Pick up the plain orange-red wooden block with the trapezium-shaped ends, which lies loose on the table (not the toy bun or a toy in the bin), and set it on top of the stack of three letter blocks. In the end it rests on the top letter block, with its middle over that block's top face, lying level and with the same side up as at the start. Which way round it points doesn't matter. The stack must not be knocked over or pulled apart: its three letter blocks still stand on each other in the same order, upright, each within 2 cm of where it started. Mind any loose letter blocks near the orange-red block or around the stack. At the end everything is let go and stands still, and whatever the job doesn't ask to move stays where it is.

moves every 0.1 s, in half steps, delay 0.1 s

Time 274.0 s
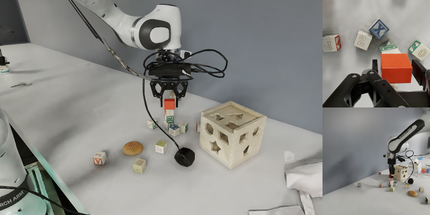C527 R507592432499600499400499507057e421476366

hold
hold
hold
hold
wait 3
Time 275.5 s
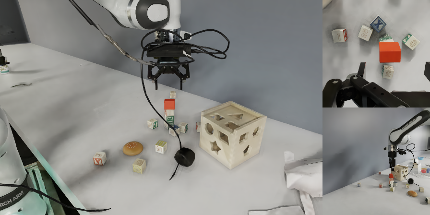C527 R507575432500600503400500507087e416473360

R500480496492502503500
R502498496492502503500
R502502498492502503500
R504502498492502503500
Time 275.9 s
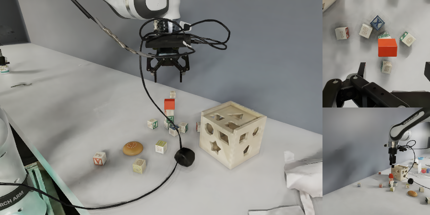C527 R506570432500600503400500507087e414473359

R506500500492502501500
R508500501
R508498501
R504500502
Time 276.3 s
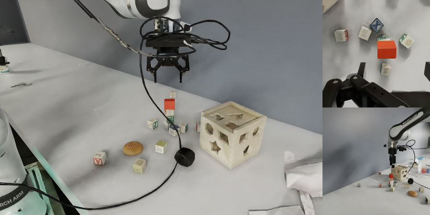C527 R506570432499600500400499507087e415473359

hold
hold
hold
hold
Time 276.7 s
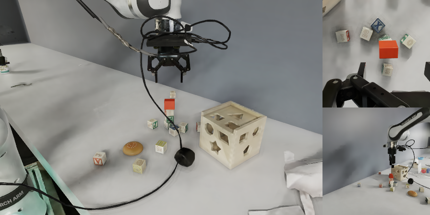C527 R507570432500600499400500508087e416473360

hold
hold
hold
hold
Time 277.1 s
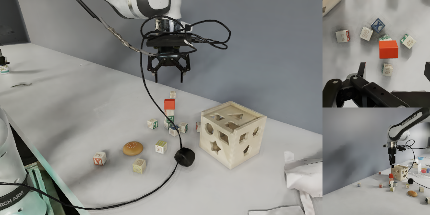C527 R507570432500600499400500508087e416473360

hold
hold
hold
hold
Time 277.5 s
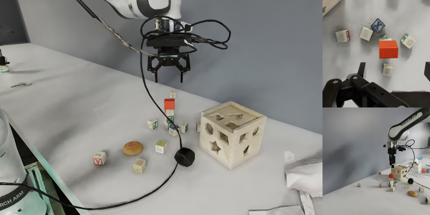C527 R507570432500600499400500508087e416473360

hold
hold
hold
hold
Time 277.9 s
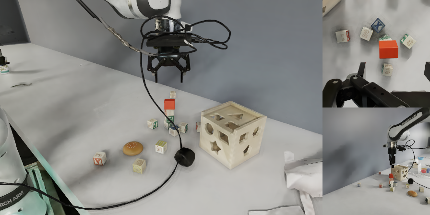C527 R507570432500600499400500508087e416473360

done
